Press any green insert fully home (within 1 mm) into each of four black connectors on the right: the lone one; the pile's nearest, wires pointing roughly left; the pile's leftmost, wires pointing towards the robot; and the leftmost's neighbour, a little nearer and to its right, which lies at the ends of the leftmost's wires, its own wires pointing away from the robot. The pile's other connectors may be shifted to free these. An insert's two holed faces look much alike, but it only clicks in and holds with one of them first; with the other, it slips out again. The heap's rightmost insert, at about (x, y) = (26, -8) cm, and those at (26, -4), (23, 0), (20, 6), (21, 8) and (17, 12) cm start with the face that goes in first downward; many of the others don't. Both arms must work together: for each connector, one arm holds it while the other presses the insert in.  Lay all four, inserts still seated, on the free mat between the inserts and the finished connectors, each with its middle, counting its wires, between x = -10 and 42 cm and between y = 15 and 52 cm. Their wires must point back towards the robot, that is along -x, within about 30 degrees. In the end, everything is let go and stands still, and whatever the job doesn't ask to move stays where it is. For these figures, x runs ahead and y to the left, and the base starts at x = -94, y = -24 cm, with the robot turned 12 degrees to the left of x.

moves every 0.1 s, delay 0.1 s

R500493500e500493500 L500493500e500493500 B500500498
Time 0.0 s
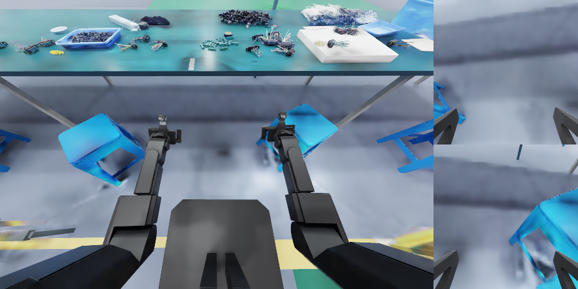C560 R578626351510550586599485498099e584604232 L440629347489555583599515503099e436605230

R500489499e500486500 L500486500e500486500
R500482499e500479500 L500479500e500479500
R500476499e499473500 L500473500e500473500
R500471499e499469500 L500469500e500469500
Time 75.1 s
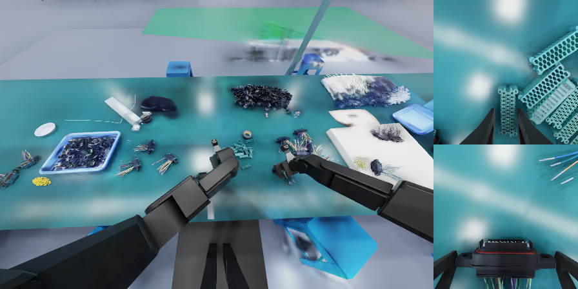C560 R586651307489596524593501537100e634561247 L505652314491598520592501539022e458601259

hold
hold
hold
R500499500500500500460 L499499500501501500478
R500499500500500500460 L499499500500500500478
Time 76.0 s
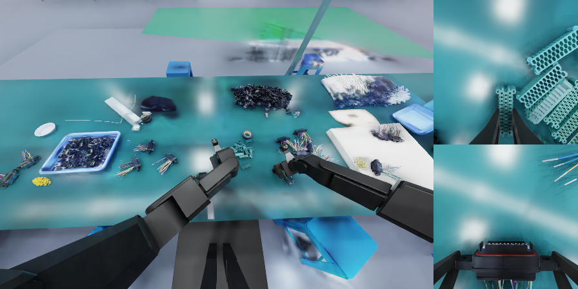C560 R586651307489596524593501538093e633561247 L506652314491597521592500538012e458601258

R500479500 L499486500
R496464502502499501490 L501478503504502500490
R497455503504498500490 L498471509507502500490
R488445508508495503490 L494464514507505494490
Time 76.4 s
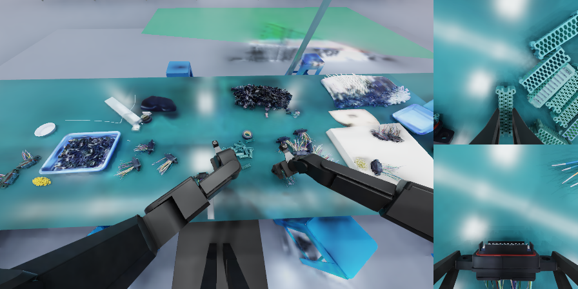C560 R583646306489597523592501539093e634560246 L506649310491598518592501539012e457601259

R475439511512492506490 L493459519507509489490e471497502
R459450518519487512490 L487451520507511483490e460496499
R451463524526484516490 L485447518506511479490
R450476521525485516490e492515497 L481443519508511479490
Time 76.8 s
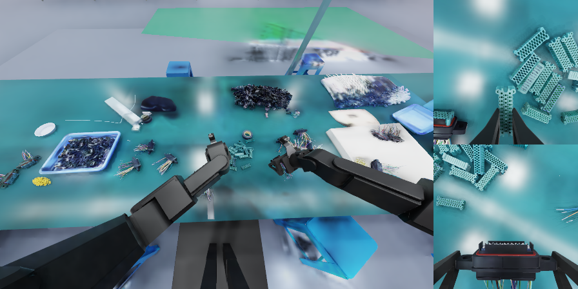C560 R570628310473588539585503552093e637556245 L504637314511597520595483526012e446600259

R446482519523484516490e487523499 L481442518507510479490
R441489511517481518490 L483444516507511479490e457485503
R446493508513478517490 L483447515506511480490e458483505
R451495507511476515490 L486453516509510483490
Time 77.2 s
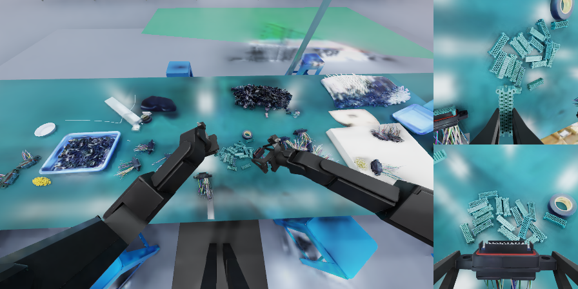C560 R546622314439562550565503576093e632563247 L500620316545588516588453510012e431597257

R450497506509475514490 L498454516509510481490
R448498504508474513490 L511470505506509483490e489494500
R449499504508474513490 L513484502505507487490e491495500
R462498507506481510490 L512501496504505495490
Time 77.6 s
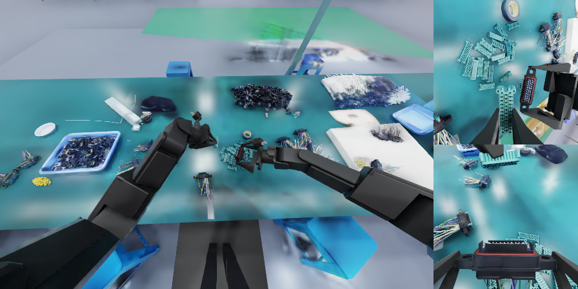C560 R524620313412539526529502596093e623569258 L501607320569571514572431494012e424595256

R475500508503488506490 L514511494
R492501505502494502490e489504509 L513518491
R500500506e496502502 L516515491
R502496506 L509507497e502499502
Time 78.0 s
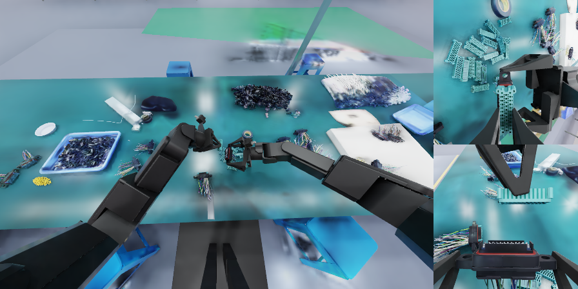C560 R514621313406532512512500599093e615573267 L506610317572568514570429491012e424596254

R502495505 L504503499e498497504
R502495504
R501495504 L499499502
R501496503 L498498503
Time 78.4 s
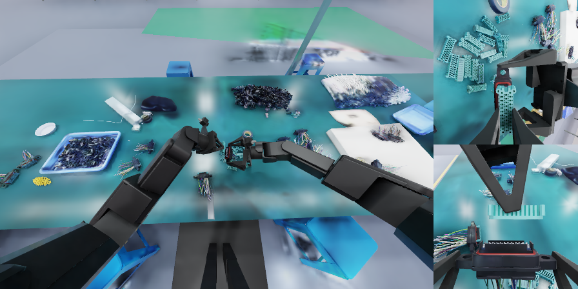C560 R514621314406532512512499599093e615573267 L508611316572568514569429491012e425597253

R501497501 L498499503
R501498501 L498500502
L499499502
L500498502
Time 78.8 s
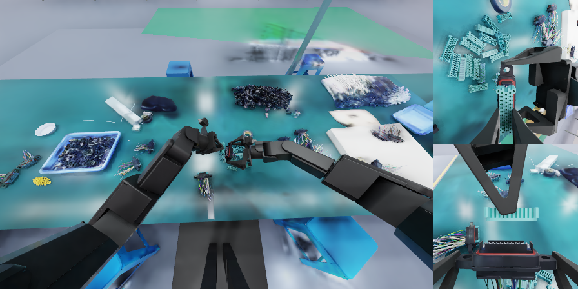C560 R514620314406531513513499599093e615573267 L508612316572569514570429491012e425597253

L500497502
L500497502
L500498501
hold
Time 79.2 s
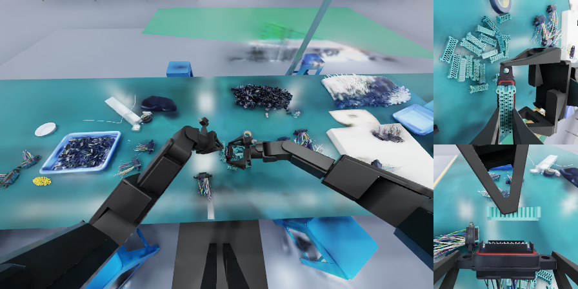C560 R514620314406531513513499599093e615573267 L508612316571569514570429491012e424596254

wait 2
B505502501
B510503502
B514505502
B518506503
B519506503
B519506503
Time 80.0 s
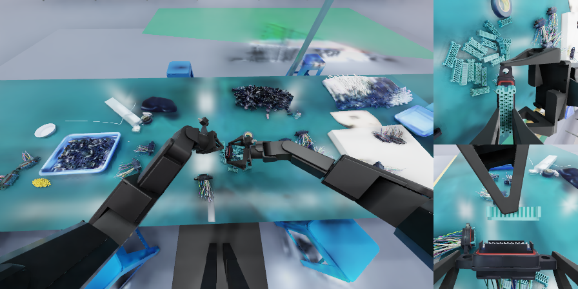C560 R512622312406531512512499599093e613575265 L505613314571569514570429491012e422598251

B519506503
B519507503
B519507503
B519507503
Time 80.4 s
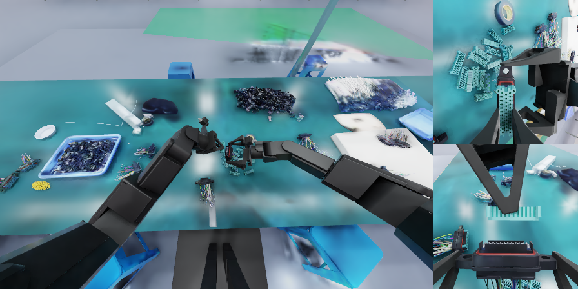C560 R510623311406531512513499599093e611576264 L503614312571569514570429491012e420599250

B519506503
B519506503
B519506503
B515505502
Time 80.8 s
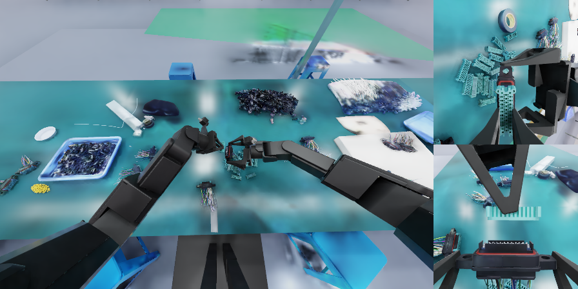C560 R514623315406531512512499599093e616576269 L508615317571569515570429491012e425600254

B510504502
B506503501
hold
hold
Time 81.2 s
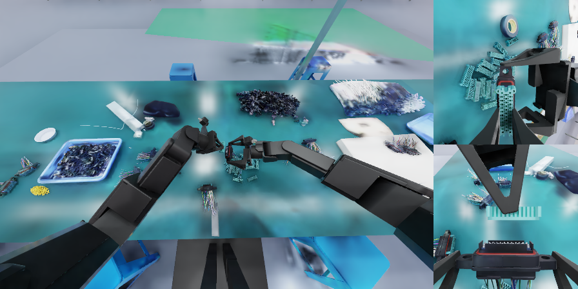C560 R512621310406531513513499599093e613574263 L506612312571569514570429491012e423597249

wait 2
L502501499
L504503497
L505505496
L507506494
L505504495
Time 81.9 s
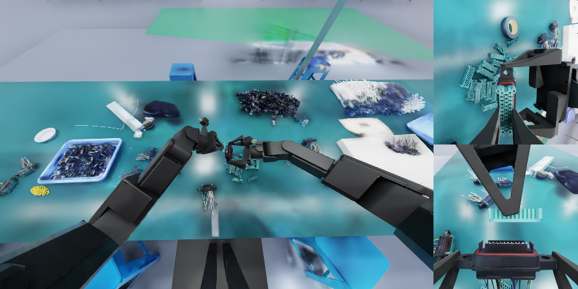C560 R512621310406531513513499599093e613574263 L506613312571569515570429491012e423597249

L505504495
L506504495
L507505494
L507505493
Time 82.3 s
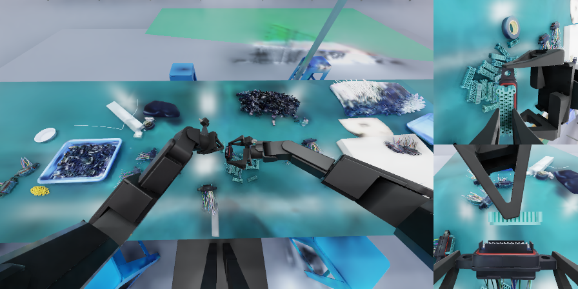C560 R512621310406531513513499599093e613574263 L506614312571569515571430490012e423597249

L507504493
L506505493
L506504494
L505503494
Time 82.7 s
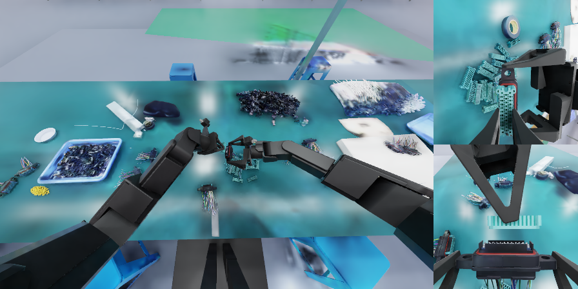C560 R512621310406531513513499599093e613574263 L507614312571569515571430490012e423598249

L505503494
L505503494
L504501495
L502500498
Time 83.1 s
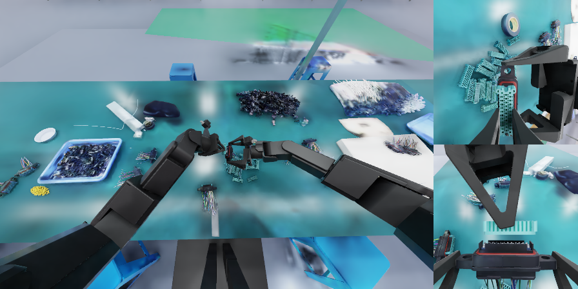C560 R512621310406531513513499599093e613574263 L508615310571569514570429491012e424598248

hold
hold
L502499498
L502498497
L503498497
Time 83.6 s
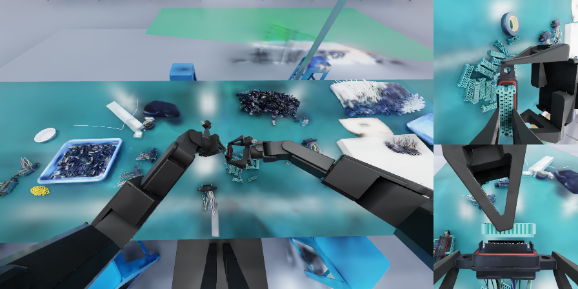C560 R512621310406531513513499599093e613574263 L508616310571569514570430491012e424598248

L503497498
L503497499
L502498499
L502499499
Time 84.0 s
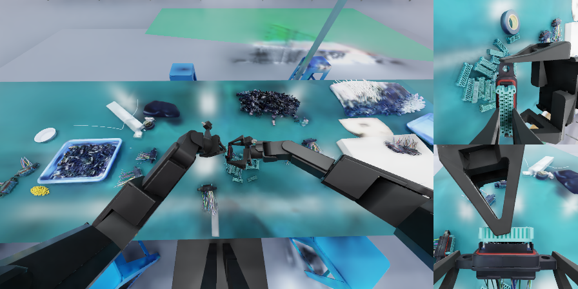C560 R512621310406531513513499599093e613574263 L509616309571569514570430491012e425599247

hold
L502499499
L502500500
L503501500
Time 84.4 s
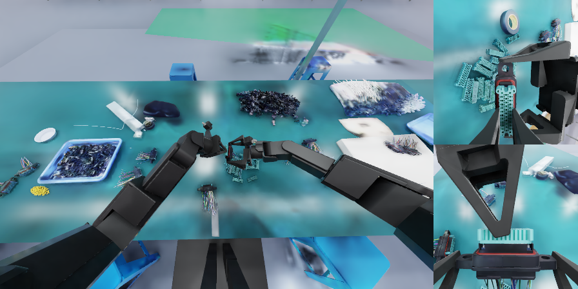C560 R512621310406531513513499599093e613574263 L509616309571569514570429491012e425599247

L503502499
L503502499499500498490
L504502498499500496490
R499498499 L504502498498500498490
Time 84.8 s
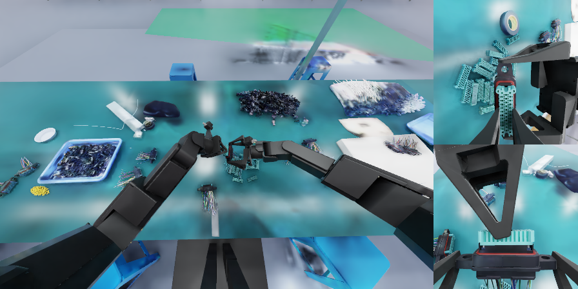C560 R513622310406532513513499599093e613574263 L510617310572568515570429490012e425599247

R499498499 L504502498499500501490
R499497499 L504500499500501503490
R499497499 L503499499500501505490
R498496499 L503497499500501502490
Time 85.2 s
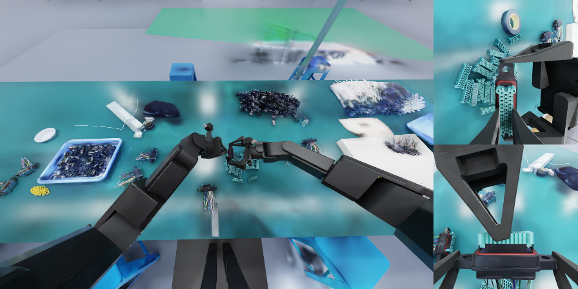C560 R513623309406533512513500599093e613574262 L510619309570570515571430491012e426600246

R498493501 L502495501500501497490
R498494501 L501495501500501497490
R498495501 L500495502
R497497501 L500497502
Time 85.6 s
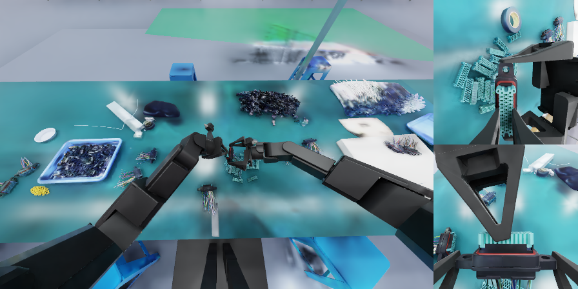C560 R513622309406532513513500599093e614574262 L511618309571569514571430491012e426599247

R497497501 L500497502
R497497500 L500497501
R497497500 L500497501
R498497500 L500497501
R498497500 L500498501
R498498500
R498498500
R498498500
R498498500
R498498500
R498498500
R498498500
R498498500
R498498500
R498498500
R498498500 L500499499500500500514
R499498500 L500499499500500500513
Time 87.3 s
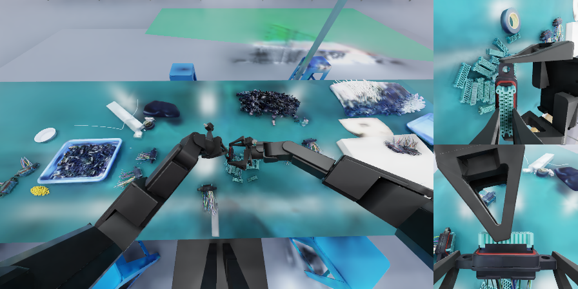C560 R513622309406533513513500599093e613574262 L511618309571569514570430491012e426599247

R499498500 L500499499500500500511
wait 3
L497495502
L493491505
L492490506
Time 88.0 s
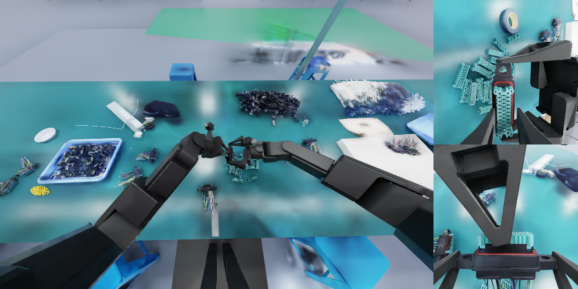C560 R512622310406532513513499599093e613574262 L511618309571569514570429491022e426599247

R502501500 L491489507
R502502500 L492491507
R503503500 L493492506
R505506501 L495491506
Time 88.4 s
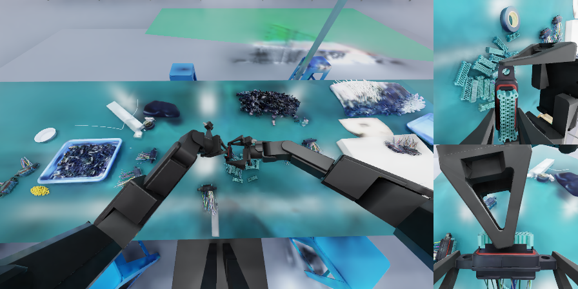C560 R511620309405530512512499599093e613574263 L510617309571569512570429491022e425599248

R506507501 L495491506
R506506501 L495491506
R505505500 L495491506
R505504500 L497492505
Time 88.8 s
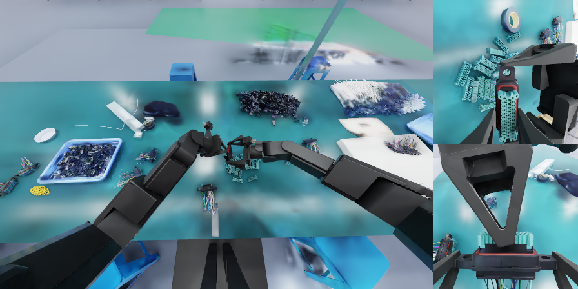C560 R511620309405530512512499599093e613574263 L509617309571569512570429492022e425599248

R504503500 L499494502
R502501500 L500496501
L499498501
L499498501
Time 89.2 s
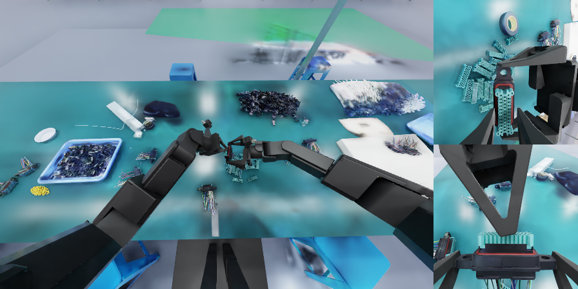C560 R512621310406530512513499599093e613574263 L509615310571569514570429491022e425598249

hold
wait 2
L500499500500500500485
L500499500500500500485
L500499500500500500492
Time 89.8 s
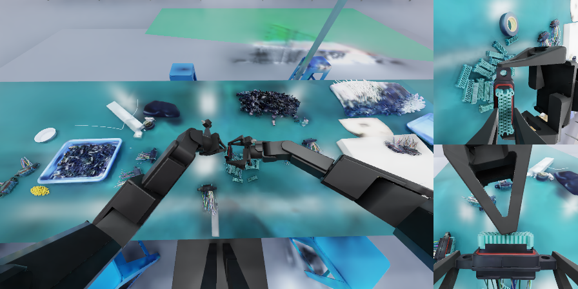C560 R512621310406530512513499599093e613574263 L509615311571569514570429491010e425598249

hold
hold
hold
L500499501
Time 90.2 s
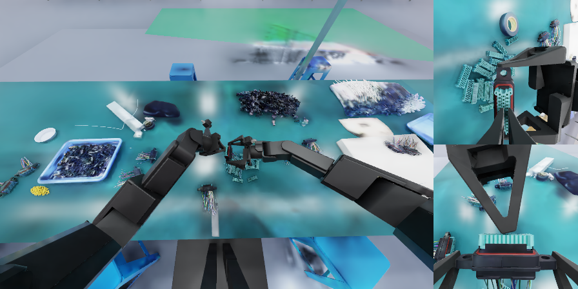C560 R512621310406531512513499599093e613574263 L509615311571569514570429491004e425598249

L500499502
L501501502
L503503501
L503504500
L503504499
L502504499
L502504499
L502504499
L502504499
L501504499
L501503499
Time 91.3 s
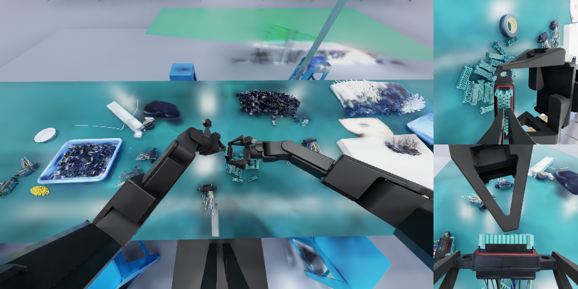C560 R512621310406531512513499599093e613574263 L509615311571569514570429491004e425598249

L501501499
L502501498
L502500498
L502500498
hold
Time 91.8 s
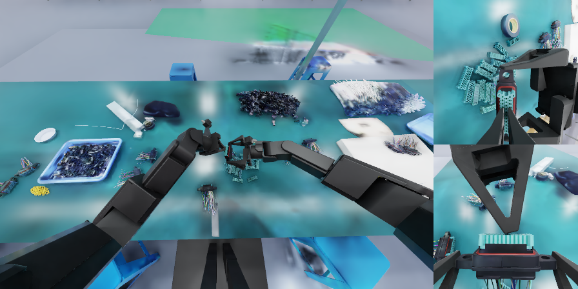C560 R512621310406531512513499599093e613574263 L509615311571569514570429491004e425598249

hold
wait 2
L502501500
L504503500
L506505499
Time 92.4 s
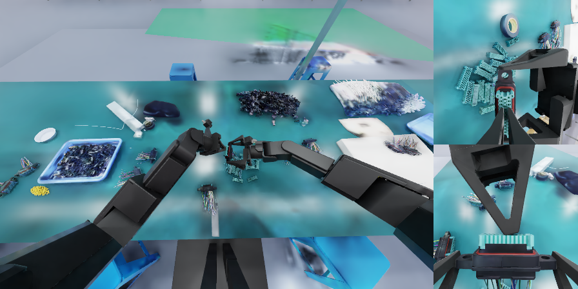C560 R512621310406531513513499599093e613574263 L509616311571569514570429491004e425598249

L506506499
R498498499 L507506498
R497497499 L507507497
R496496498 L507507496
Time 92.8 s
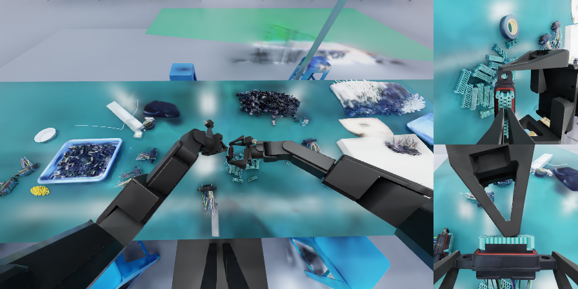C560 R513622310406533513514499599093e613574262 L511617312571569515570430490004e427599249

R496496498 L506507496
R496497498 L504505496
R496497498 L504505496
R496496498 L503505495
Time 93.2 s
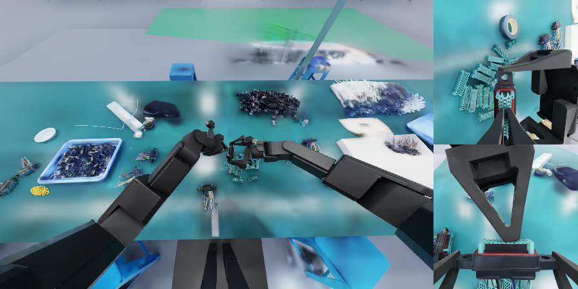C560 R514622310406533514514499599093e614574262 L512618312571569515570430490004e427599249

R496496498 L503504495
R496496498 L503504495
R496496498 L503504495
R496496498 L503504495
R496496498 L503504495
R496497498 L503504495
R497497498 L503504495
R497497498 L503504495
R497497499 L503504495
R497497499 L503504495
R497497498 L496496496
R497497498 L488488497
R497497500 L468474502501502502500
L451463507503504504500
R504507504498507494490 L438478516508510513505
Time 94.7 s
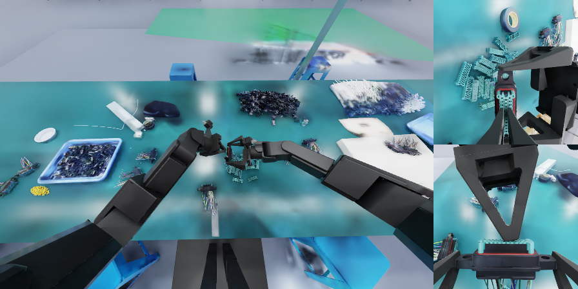C560 R510619308405529511511499599093e613575262 L506615310570571510571430490004e423597250

R509512505496512489490 L438493521513516519505
R501506496494517487490 L439510518511518523507
R498506493493522482490 L438520516508517524506e452451522
R492502488492522484490 L437520517508517525507e457449522
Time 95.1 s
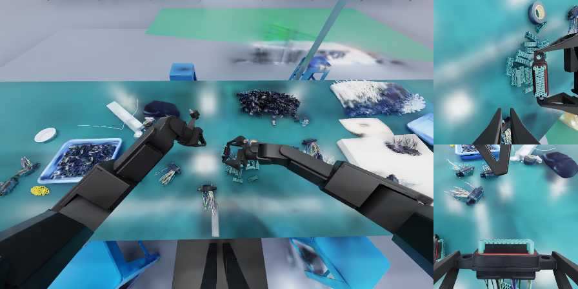C559 R510626313416546528531500595093e611581261 L485616318554584507580452463010e405587260

R486500488490523486490 L434517518509518525505
R482502490489524488490 L438517518509516524506
R484505490488524490490 L441518515507516523505
R489512491486525490490 L453511512505511517505
